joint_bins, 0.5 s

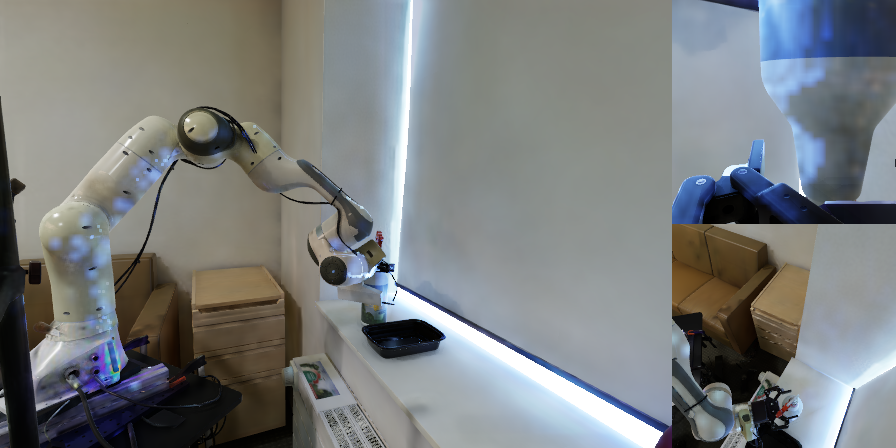R joints -31 39 -19 -104 124 116 -142, 637 -455 245, 98 3 -18, -3 100 1, 89. Camera -383 -814 522, 89 44 -13, 45 -89 2

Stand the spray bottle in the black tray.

127 129 128 128 129 125 127 132
